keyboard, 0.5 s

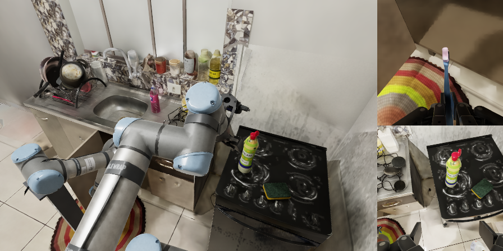R 113 531 512, 27 87 41, 82 1 -57, 87. L -489 1483 919, -13 81 57, 99 6 15, 13. Camera 1628, 0 66 75, 100 0 0

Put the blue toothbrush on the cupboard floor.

L> d31 f55 w129 l2 x13
